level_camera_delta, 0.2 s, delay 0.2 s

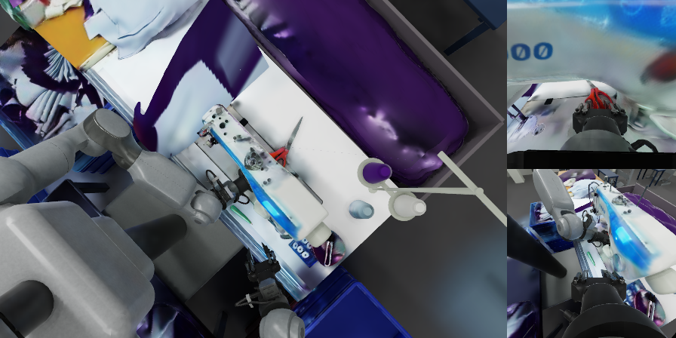R 5 1147 -184, -21 85 48, 92 0 39, 42. L 54 1271 74, 70 49 51, 59 0 -81, 42. Camera 1280, 0 100 5, 100 0 0

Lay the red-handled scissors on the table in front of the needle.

R500500500500500500501 L500502498500501500458
